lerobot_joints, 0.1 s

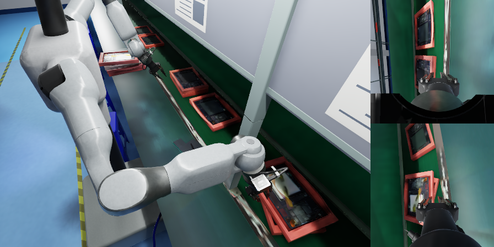R joints -42 23 10 77 150 8 63, 523 -602 121, 37 -19 -91, -91 10 -39, 28. L joints 112 47 -26 -114 -47 17 -17, 471 370 151, 58 -1 -82, -82 1 -58, 30. Camera 104 -787 852, 30 66 -69, 91 -42 0
{"right_j1.pos": -42.3, "right_j2.pos": 23.2, "right_j3.pos": 10.4, "right_j4.pos": 77.1, "right_j5.pos": 149.6, "right_j6.pos": 8.0, "right_j7.pos": 63.1, "right_grip.pos": 31, "left_j1.pos": 111.5, "left_j2.pos": 47.0, "left_j3.pos": -26.4, "left_j4.pos": -113.9, "left_j5.pos": -47.0, "left_j6.pos": 16.5, "left_j7.pos": -17.3, "left_grip.pos": 34}

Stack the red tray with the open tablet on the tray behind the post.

{"done": true}
